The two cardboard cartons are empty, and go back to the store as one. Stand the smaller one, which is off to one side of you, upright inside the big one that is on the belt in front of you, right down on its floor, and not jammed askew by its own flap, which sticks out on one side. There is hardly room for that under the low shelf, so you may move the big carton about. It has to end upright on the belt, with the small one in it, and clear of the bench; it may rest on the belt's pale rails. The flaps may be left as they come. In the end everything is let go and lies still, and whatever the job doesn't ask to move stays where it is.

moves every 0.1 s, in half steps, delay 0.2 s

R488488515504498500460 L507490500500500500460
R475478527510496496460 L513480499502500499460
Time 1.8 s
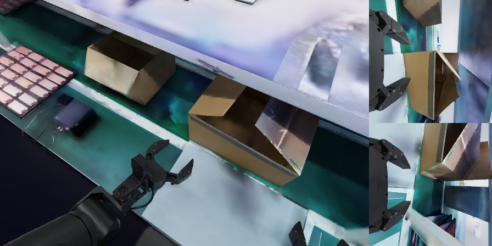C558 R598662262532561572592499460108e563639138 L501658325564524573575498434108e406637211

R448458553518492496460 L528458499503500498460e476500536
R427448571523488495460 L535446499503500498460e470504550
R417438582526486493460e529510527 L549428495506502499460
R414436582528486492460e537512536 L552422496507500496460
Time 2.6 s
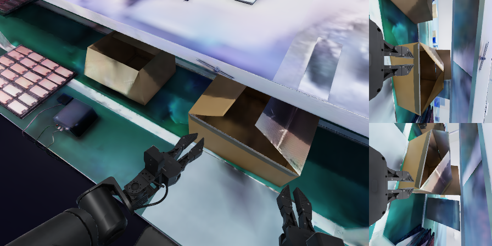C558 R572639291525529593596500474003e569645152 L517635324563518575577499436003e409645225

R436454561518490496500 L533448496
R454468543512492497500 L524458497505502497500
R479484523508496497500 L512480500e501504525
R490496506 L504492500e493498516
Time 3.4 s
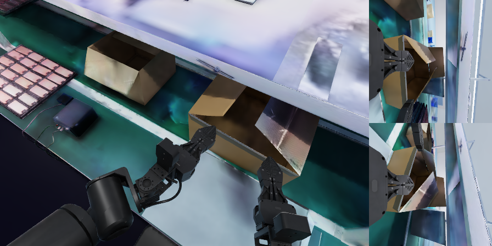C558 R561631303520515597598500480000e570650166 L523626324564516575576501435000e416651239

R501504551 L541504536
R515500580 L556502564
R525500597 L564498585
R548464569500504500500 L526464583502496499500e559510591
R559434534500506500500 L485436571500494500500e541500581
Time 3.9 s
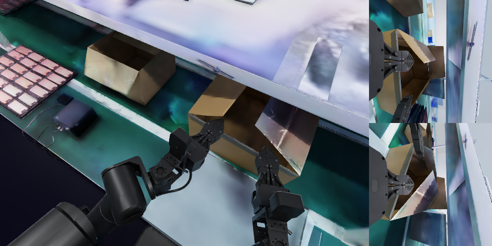C558 R564632318519517597598500480000e569651177 L534626337564516575576500435000e425655250

R577416492504510500500 L439430569503490498500
R586428463504510500500e535488499 L412436567505488497500
R596448450503510498500e541486472 L399460565503488501500
R603462446502512496500 L394468568503486501500
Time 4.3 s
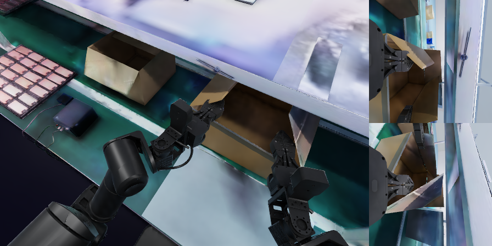C558 R575620317522517596597501477000e572651184 L525616348562516577578499437000e430655260

R602480441502514499500 L392486569502484499500e451484505
R604488440500514500500 L392500569500486500500e440482495
R600504440499514498500 L395526565499486503500
R596510443499514498500 L400534560501486502500
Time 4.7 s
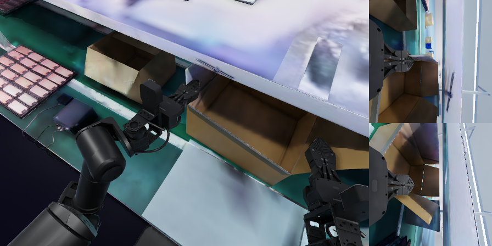C558 R597615304530515594595501469000e577648174 L503612362555515582583500444000e422652259

R576520452498512501500 L417544549498488501500
R564518463500512500500e504486450 L434544538497490502500
R534516479497506499500e507490470 L463530520497494502500
R512512493 L485514507
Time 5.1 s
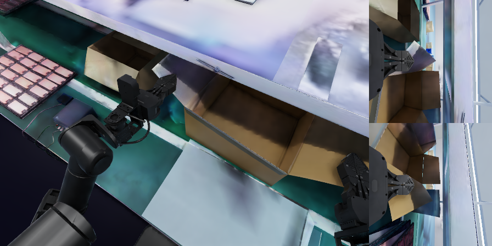C558 R611617296538515591592500462000e577646165 L489619371550515585586500450000e416651256

L497504502
L497504502
L497504502
L497504502
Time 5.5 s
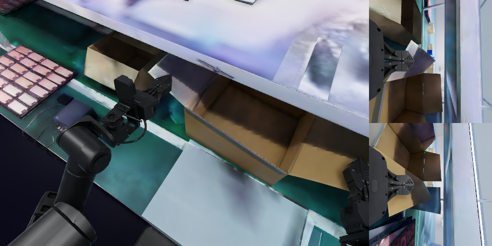C558 R612618295538516591592500462000e578646163 L488620371549516586587500450000e415650255

L498504501
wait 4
R474506504497494499540 L492476495502500499500
R447510509493486500540 L488450491503500498500
R401518519487474498540 L452420511508498497514
R374520524483468496540 L421410532508498497512
R359522527481464496538 L395442558504498500540
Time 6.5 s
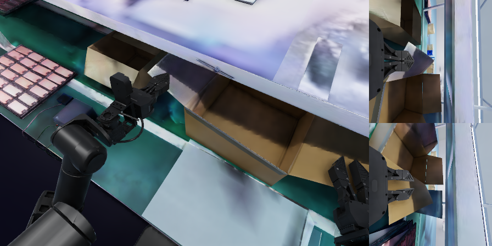C558 R598622298526523594597497474044e580645167 L482611372550514586587500450005e413648259

R357518528482464494526 L387478572500498500540
R358514529483464496513 L396530583492498503531
R355516529482462497500e521494598 L413562587488498507514
R361514530483464496500e518488604 L437592581480500510505
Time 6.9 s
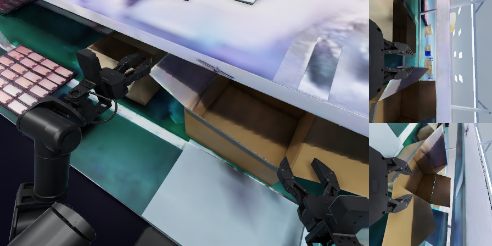C558 R568629303502538593600493501075e583645180 L461610387549517585587501450047e406642266

R368518530482464494500 L458602576477502512500
R393512524487472498500 L479582553482500509500
R423504520493482500500 L493558535487500506500
R460502508497490499500e514484527 L503528517493502504500
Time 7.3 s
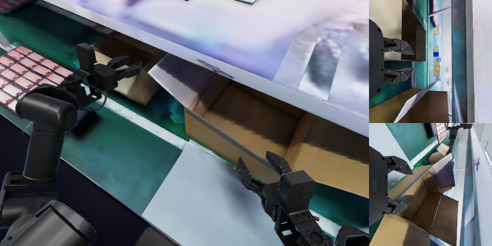C558 R546632307484548586597492522076e584644195 L453627399547531582587500450049e402637271

R486498504e526484505 L501502506
R504502502 L503494501
L503494501
L503494501
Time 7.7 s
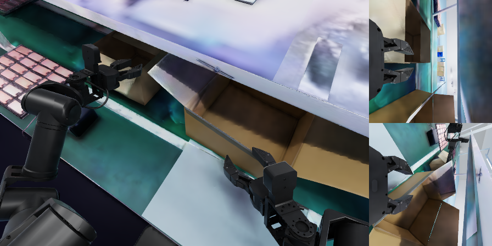C558 R541633308480549585596492527076e584642201 L453631401547535581586500449049e401635273

L503494501
hold
hold
hold
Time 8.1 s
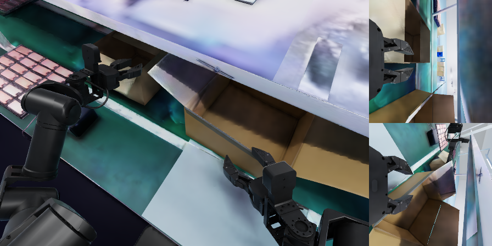C558 R540633309479549584596493529076e588640201 L454630402548535581586500449049e401634275

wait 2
R505508523497490499500 L505506508498500501500
R510518546497480499500 L508512516495500503500
R521528560497474495490 L516520530492500505500
R517538562494466494490e583422512 L525524541489500505500
R518542555493464493492e568422519 L530528545489500505487
R519544542492464491500 L530530548492500505487
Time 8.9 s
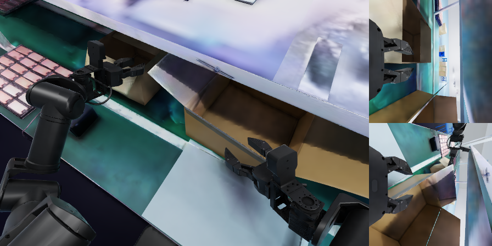C558 R541638321460551576586493550068e598630203 L457634408546541578586500449048e403631281

R510540520491462489477 L527532547493500504490
R509536506491464489478 L525530548495500503500
R505526497492472491484 L519522535
R505520492495478492494 L515516524
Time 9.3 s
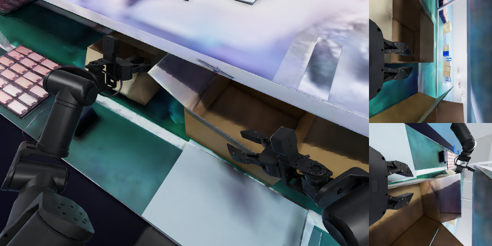C558 R542646324445558560569492572048e606619207 L463640417545546576586500449037e407628289

R502510496497488495460 L506510513498500501463
R504506500499498498460 L502506503498500501463
R502502499500500500466 L498500501500500500474
R502502499500500500485 L497502502500498500493
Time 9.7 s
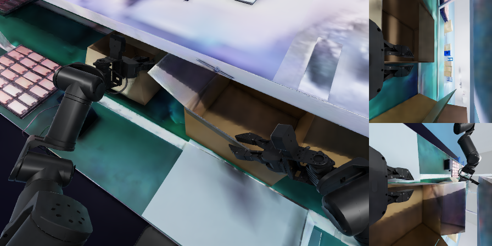C558 R542647324442560555563491577014e608616208 L465642419546547576586500448008e410627292

R501504497498500501488 L498502501500498500493
R501504497498500501488 L498502501500500500493
R501504497498500501488
hold
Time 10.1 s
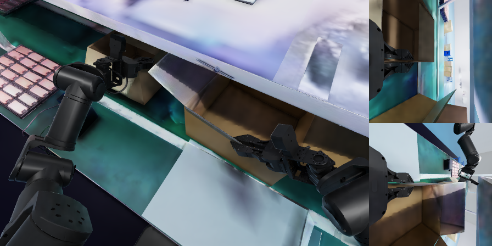C558 R542647324442560555563490577013e608616208 L465642419546547576586500448008e410627292

hold
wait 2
L502484499505500504493
L503468498511500507493
L489460471515500502493
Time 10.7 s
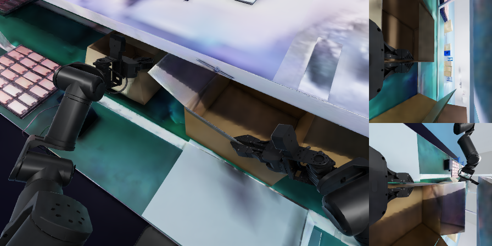C558 R542647324442560555563491577013e608616208 L465641419545547576586502449008e408628290

L472458444517500494493
L461456430510500494493
L459452427
L457416423504504502493
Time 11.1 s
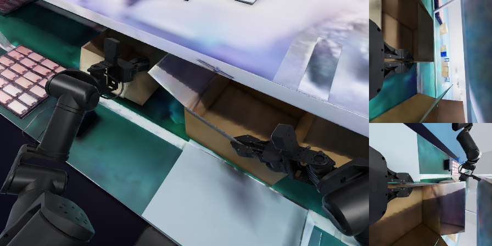C558 R542647324442560555563491577013e608616208 L460637409545542579586504449008e403630283

L454394415500508504493
L454380415500512507493
L452380415500512507493
L448402405500512504493
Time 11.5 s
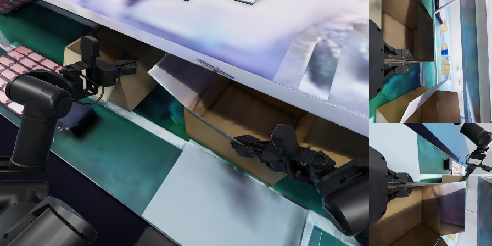C558 R542647324442560555563491577013e608616208 L450619389549546574582504443008e394626274

L445424393502514503493
L446448383503512501493
L444460379503510501493
L446468376502512499493e465488390
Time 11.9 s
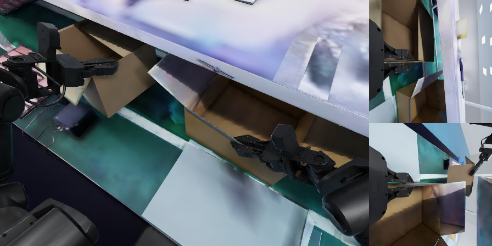C558 R542647324442560555563491577013e608616208 L442607369556548568576504435008e387622266

L450470374502512499493e469484378
L453476371500514500493
L459478370501516502493
L465480368503522501493
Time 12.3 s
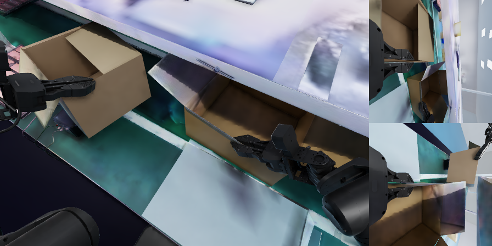C558 R542647324442560555563491577013e608616208 L431602338565547559567500426008e383621241

L470482368501524502493
L477486368501530502493
L483486367501536502493
L493488368500542500493e519468417
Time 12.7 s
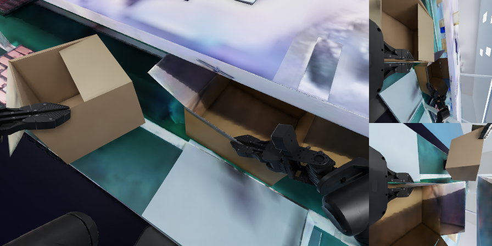C558 R542647324442560555563491577013e608616208 L427599313575547546552500415008e384618222

L501488370500546500493e516462427
L522486392498550501493
L539482419501550502493
L554476447503554501493e467428504
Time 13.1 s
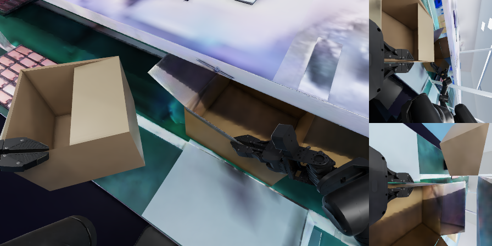C558 R542647324442560555563491577013e608616208 L429596285587546514516500401008e385610210

L558474469498554501493e454424536
L563468480498554501493
L567462482502554499493
L586456472503550501493e461444588
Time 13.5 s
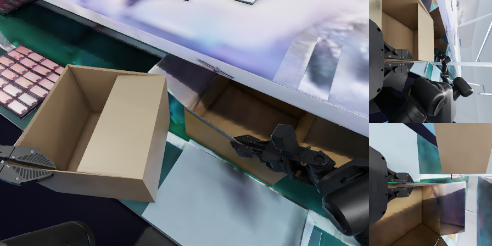C558 R542647324442560555563491577013e608616208 L441590279586547480477501403008e378599219

L606454462503546501493e469436590
L613464451503534501493
L616468444503522501493
L589478454503512501493
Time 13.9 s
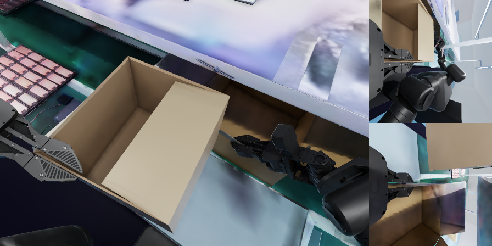C558 R542647324442560555563491577013e608616208 L464581272579546458452502412008e373590236

L561488465501508502493
L529494482
L507498489
hold
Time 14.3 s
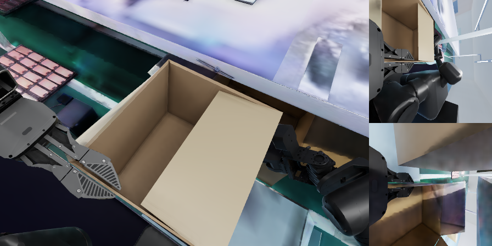C558 R542647324442560555563491577013e608616208 L474579266576547455448502414008e372586244

hold
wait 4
R505488497497498502490 L500492500
R508476495492496505490 L500486500
R492480465493494504490 L498484501
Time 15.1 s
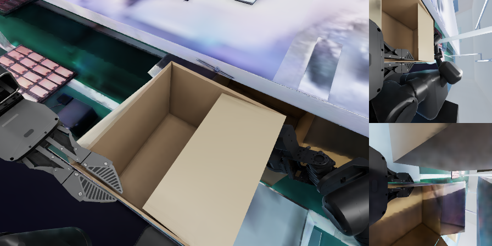C558 R543647323441561552563494578014e608615208 L474578265576547455448502415008e372585245

R472484435499494503487 L499484503
R453490414503492501487 L499492503
R500500500500500500487 L500500500
R500500500500500500490 L500500500
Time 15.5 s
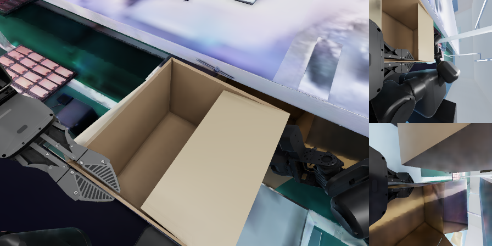C558 R543647316441563551562496578016e610615206 L474575265576547455448502415008e372585246

R509494518505506497483
R492492495502498499487
R493492500501498502487
R493492500501498502488
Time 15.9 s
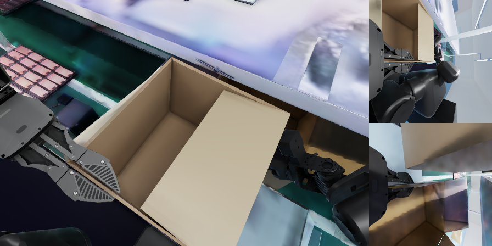C558 R545648318443563552564495577013e610615204 L474575265576547455448502415008e372585246

R493492500
R495486503501494502490
R498480508500490504490
R494472506501490506490
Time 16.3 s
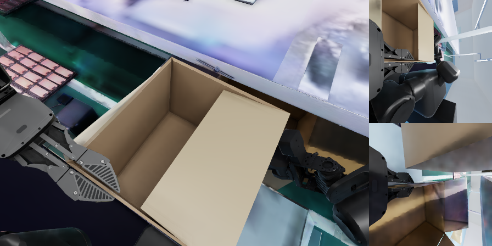C558 R545648318442563552563495577013e610614205 L474575265576547455448502415008e372585246

R490466504501492506490
R481468488502494503490
R470474474504494502490
R452480450506492501490
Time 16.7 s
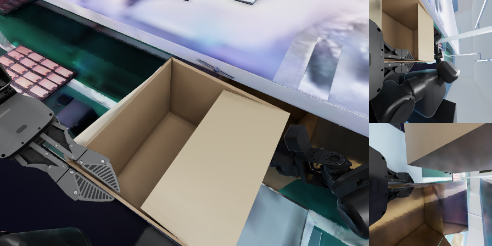C558 R546646317439563548561498579013e611613204 L474575265576547455448502415008e372585246

R444490433506494501490
R452492431507496500490
R450492427507496500490
R448494424504496500490
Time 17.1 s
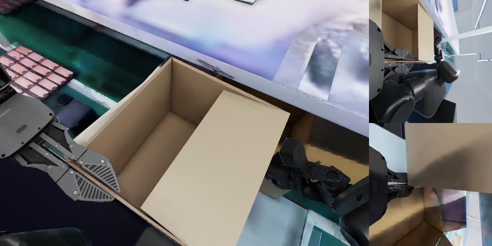C558 R538645305438562548559497581013e612614198 L474575265576547455448502415008e372585246

R447496422
R444498422503496501490
R442498418503494501490e495516458
R448496428e493516466
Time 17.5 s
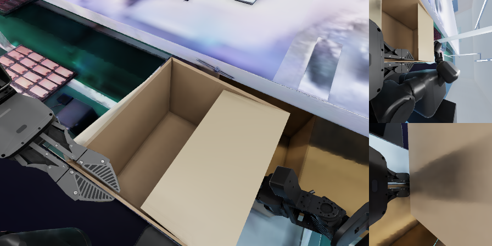C558 R530646291438561549559494581012e613616189 L474575265576547455448502415008e372585246

R456496440
R473494467
R484494486
R490492495
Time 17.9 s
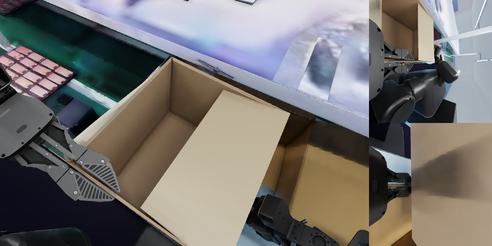C558 R523646280438561549558494582012e612617183 L474575265576547455448502415008e372585246

R490492495
R490494495
R491494496
R492494498
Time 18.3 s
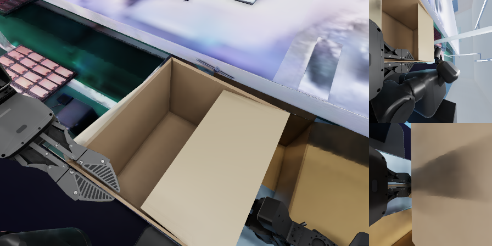C558 R523646280438561548557494582012e612617183 L474575265576547455448502415008e372585246

R494496499
R497496499
hold
hold
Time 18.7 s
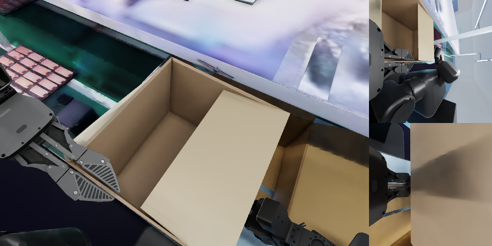C558 R522646280437561548557494582012e612618183 L474575265576547455448502415008e372585246

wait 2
R503496501502500499535
R504494500502500499535
R526482493498502501528
R551470487494504501511
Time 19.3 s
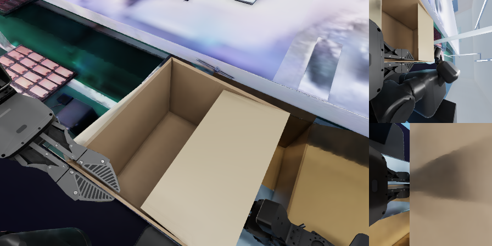C558 R520645277434560545555497584039e614615181 L474575265576547455448502415008e372585246

R566454480499506498500
R569440471502506496500
R554450447509508492471
R538460432514510489471
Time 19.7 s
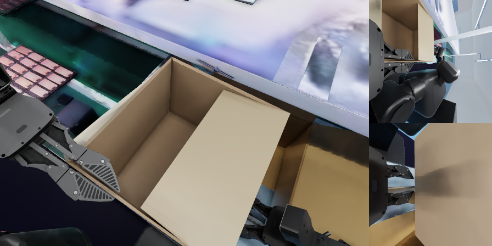C558 R529634269433560545555499583042e616599168 L474575265576547455448502415008e372585246

R519538436505516490463
R516606457497522492476
R512628467495532503489
R521624485499542506500
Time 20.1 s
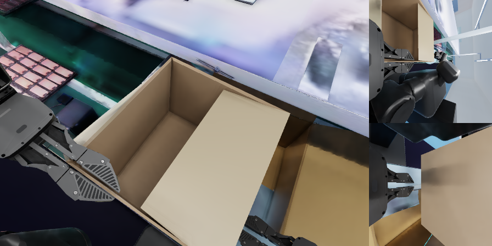C558 R532639259440559555563492577000e617582154 L474575265576547455448502415008e372585246

R521612492499544510500
R521594503503544512500
R520570506504536510500
R518552506501528506500
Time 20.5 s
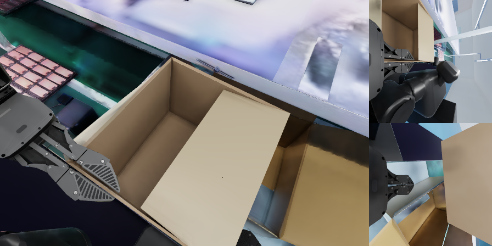C558 R535659259457553573584495554000e615588151 L474575265576547455448502415008e372585246

R514526508501514502500
R509510504
R513502506
R513504506501502494500
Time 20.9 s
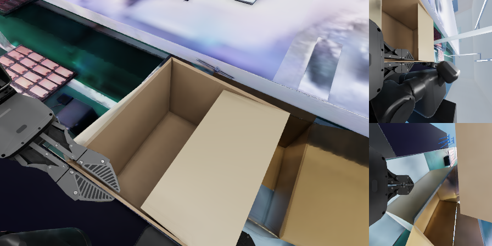C558 R536665259462552577590500544000e613597150 L474575265576547455448502415008e372585246

R513504506501502494500
R513502506503502493500
R510500505
R506502501
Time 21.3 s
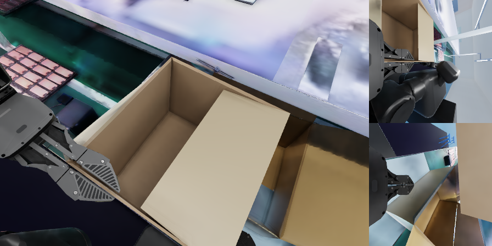C558 R537665260464552577590498544000e613597150 L474575265576547455448502415008e372585246

R503502501
hold
hold
hold
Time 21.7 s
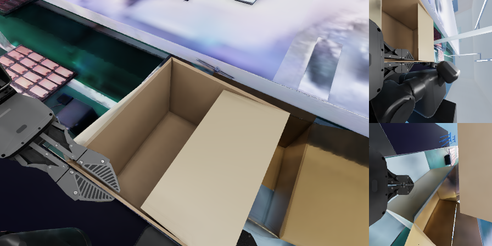C558 R538666260464552578590497543000e613597150 L474575265576547455448502415008e372584247

hold
L520492490493500504493
L539484480486498508493
L565478469477498516493
L586474468470498521493
L593480482474500519493
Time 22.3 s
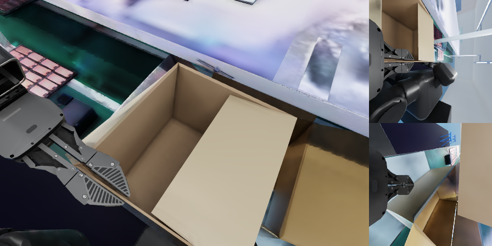C558 R538666260465552578590497543000e613597150 L483572262575546452451490413008e375580259

L594486500477500516493
L587498531483502511493
L582508553486506504493e629558651
L579520571491504501493
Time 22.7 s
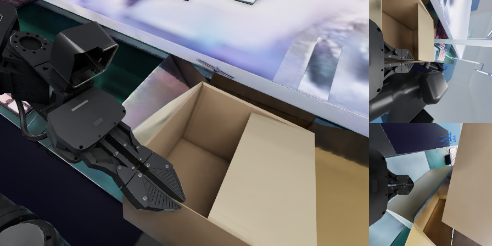C558 R538666260465552578590497543000e613597150 L504571265570547446455471416008e392578292

L567528574495502503493
L557530573
L555536577e536512520
L553538578501500497493e518506510
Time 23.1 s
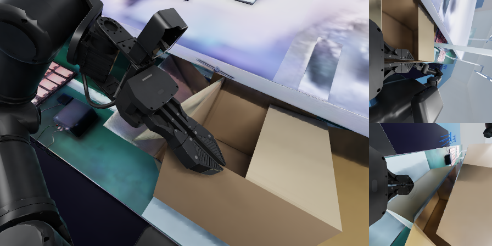C558 R538666260465552578590497543000e613597150 L518577281569546444454468417008e409585308

L550540577507500496493
L540556560513502490493
L532572544518502487493
L507572507515502490493
